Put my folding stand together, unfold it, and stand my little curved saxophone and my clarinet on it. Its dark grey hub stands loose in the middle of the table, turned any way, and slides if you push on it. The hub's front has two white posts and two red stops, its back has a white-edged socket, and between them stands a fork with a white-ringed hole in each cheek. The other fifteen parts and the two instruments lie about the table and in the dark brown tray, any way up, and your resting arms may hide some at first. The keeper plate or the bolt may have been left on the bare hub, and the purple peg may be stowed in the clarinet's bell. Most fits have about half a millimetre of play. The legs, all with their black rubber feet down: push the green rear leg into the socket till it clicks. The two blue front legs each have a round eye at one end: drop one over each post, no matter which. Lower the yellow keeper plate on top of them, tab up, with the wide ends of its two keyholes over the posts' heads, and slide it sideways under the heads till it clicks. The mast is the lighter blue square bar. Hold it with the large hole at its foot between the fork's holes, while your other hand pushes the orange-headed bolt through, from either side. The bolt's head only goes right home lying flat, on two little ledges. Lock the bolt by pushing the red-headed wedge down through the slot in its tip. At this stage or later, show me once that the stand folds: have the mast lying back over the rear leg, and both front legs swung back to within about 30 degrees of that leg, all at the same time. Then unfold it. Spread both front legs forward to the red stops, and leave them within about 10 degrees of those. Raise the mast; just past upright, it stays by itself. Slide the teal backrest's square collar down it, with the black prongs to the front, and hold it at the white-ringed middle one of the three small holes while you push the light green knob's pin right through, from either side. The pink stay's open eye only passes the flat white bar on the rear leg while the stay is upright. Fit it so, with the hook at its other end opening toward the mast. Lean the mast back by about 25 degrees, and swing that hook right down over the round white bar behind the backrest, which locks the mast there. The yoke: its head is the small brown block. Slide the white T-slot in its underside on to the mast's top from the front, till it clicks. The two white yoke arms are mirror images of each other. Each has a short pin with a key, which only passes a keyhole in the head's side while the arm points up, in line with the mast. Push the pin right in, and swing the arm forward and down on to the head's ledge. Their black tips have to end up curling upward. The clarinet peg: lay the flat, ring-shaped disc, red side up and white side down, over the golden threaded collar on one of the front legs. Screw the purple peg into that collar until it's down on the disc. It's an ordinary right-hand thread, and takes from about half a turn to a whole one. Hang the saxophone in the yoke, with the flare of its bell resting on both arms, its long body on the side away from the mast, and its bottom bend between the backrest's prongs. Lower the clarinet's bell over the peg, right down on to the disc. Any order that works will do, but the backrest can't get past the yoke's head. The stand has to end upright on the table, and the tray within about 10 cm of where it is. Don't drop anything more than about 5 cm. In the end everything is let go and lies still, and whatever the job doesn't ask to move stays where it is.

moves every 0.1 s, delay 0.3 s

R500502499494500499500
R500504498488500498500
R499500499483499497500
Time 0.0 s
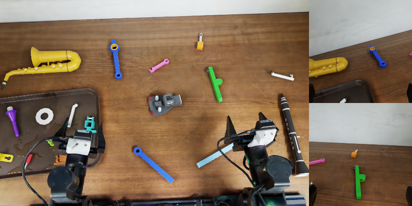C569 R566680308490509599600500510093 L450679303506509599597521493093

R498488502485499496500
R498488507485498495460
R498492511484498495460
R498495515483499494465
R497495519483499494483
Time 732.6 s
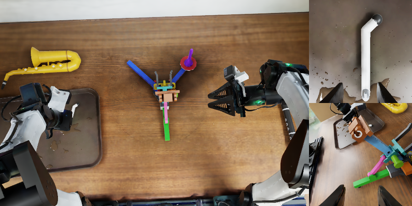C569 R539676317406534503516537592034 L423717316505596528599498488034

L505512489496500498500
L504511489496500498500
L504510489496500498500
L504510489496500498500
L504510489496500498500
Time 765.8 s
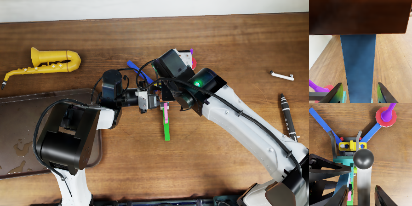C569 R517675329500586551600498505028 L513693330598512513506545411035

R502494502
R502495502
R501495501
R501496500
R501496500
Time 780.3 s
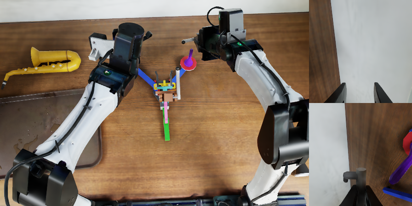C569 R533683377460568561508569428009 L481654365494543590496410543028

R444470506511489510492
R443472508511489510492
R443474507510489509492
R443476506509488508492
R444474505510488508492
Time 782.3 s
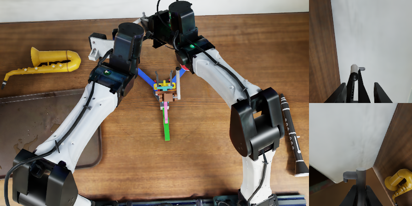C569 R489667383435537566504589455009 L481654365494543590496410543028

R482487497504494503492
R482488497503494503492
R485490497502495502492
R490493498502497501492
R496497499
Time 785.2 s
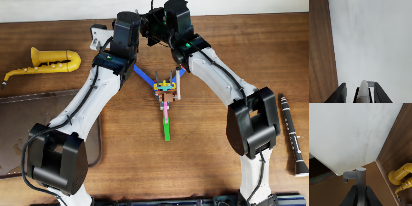C569 R484663382430532564504591458009 L479661377494544589495410544028

L504498502
L504498502
L503499501
hold
hold
hold
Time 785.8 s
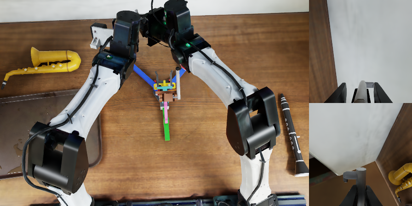C569 R484663382430532564504591458009 L479661378495544590495410543028

L500501500500500500472
L500501500500500500472
L500501500499500500491
L500501499499500500491
L500500500500500500491
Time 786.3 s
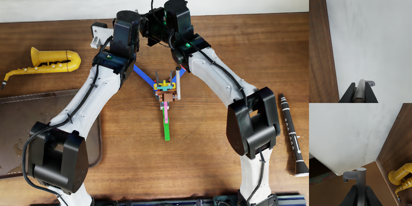C569 R484663382430532564504591458009 L479661378496543590495410543010

hold
hold
hold
hold
R500500500499500500518
R500500500499500500518
R500500500500500500514
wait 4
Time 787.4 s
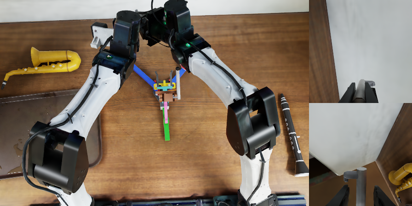C569 R484663382430532564504591458026 L479661378496543590495410543010

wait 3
R507497495
R515495490
R519493485
R520486482
R520481483 L499497500
R517481488503500501500 L498497500
R517482491503500501500 L498498500
R516483491503500501500 L498499499
R516483491503500501500 L498499499
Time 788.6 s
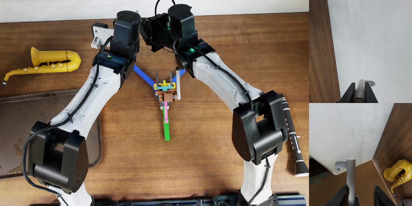C569 R487665378430535562505589456027 L480661378496544590496410544010

R516482490503501501500 L498499499
R516481490503501501500
R515481491503500501500
R514483494503500501500
R512486495503500501500
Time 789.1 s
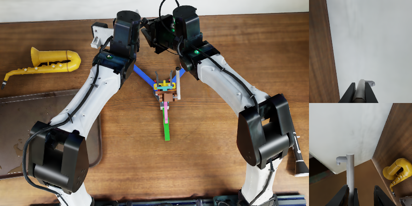C569 R490664376430535562505589456027 L480661379496543590496410543010

R511489495
R510488495
R509487495
R510486495503501501500
R508487497503501501500
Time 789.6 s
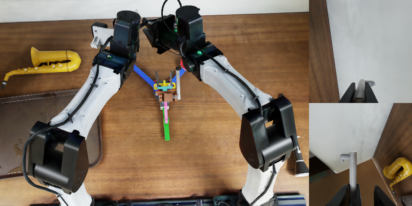C569 R491663375430535562505590456027 L480661379496543590496410543010

R505492498
R502498499
R500504500
R500503500
R500502500
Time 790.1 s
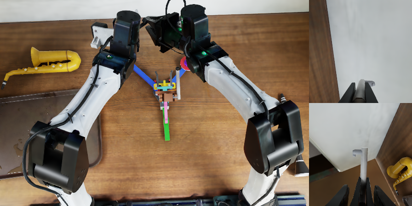C569 R494658374430532564504591459027 L480661379496543590496410543010

R500503500
hold
hold
hold
L500502500
L500502500
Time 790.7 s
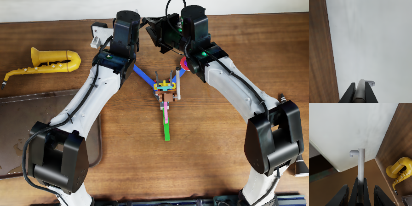C569 R494659374430532564504591459027 L479661378496543590496410543010

R505497494 L499491490499501501491
R511494488 L498479481499501502491
R514489485 L497471477500502503491
R517482482502499500508 L497467473501505508491
R519483479502498499508 L497473469500507515491
R514489483 L499485476498507514491
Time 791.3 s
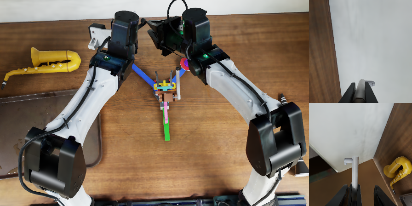C569 R496660372430534563504590457027 L478657375495545589496411544010

R511496487505494495500 L499489475498509517491
R510502489509491490500 L499493471497510521491
R511506488512488487500 L498494464496512524491
R511504487515486485500 L498491462497513525491
R509502486516484485500 L499495462497514526491
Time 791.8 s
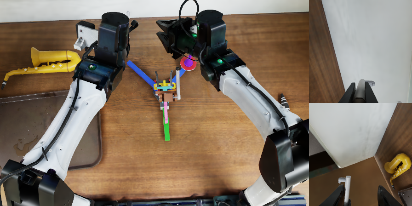C569 R502655366430532563507592461034 L474646364495543590511411544010

R509502486517483485500 L500500462496514527491
R508503486518483486500 L501506463496514527491
R508504485519483486500 L501508463496514527491
R508505484519482487500 L502511463496513527491
R508505484519482487500 L502512464496513527491
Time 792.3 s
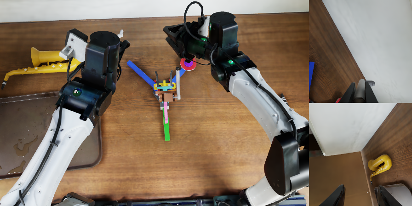C569 R508657363426534557528594480034 L470642347494545589541420543010

R508505484519482488500 L504515466496513527491
R508506484520482488500 L504516468496513527491
R507506483520482489500 L507518470495513528491
R507506483521483490500 L508519472495512528491
R507506483521483490500 L511520474496512527491
